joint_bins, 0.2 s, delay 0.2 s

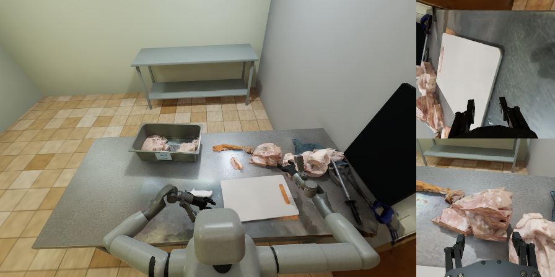R joints 39 90 -57 -93 85 2 6, 552 -473 158, 93 15 -33, 17 -98 3, 72. L joints -48 61 62 -111 -2 -36 -45, 315 22 87, -11 -86 -50, -34 51 -79, 39. Camera -113 27 1123, 69 0 -72, -4 -100 -3

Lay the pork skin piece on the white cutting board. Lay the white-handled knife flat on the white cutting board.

136 94 142 131 111 173 118 255 120 126 129 140 101 154 110 178
